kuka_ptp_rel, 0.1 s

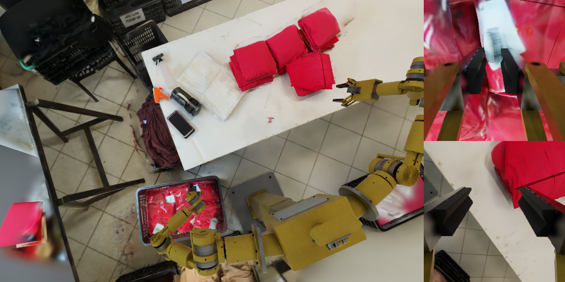R joints 19 36 38 -91 88 128 -7, 447 -422 250, 34 8 -94, 80 -54 25, 58. L joints 78 45 -31 -108 -33 77 -50, 253 449 -332, 1 0 -100, -35 -94 0, 18. Camera 281 304 1378, 16 -6 -99, -38 -93 -1

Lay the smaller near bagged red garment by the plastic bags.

R: GRIP(59.7)
L: PTP_REL {A1 0.00, A2 -0.08, A3 -0.06, A4 -0.22, A5 -0.02, A6 0.21, A7 -0.02}
L: GRIP(0.0)
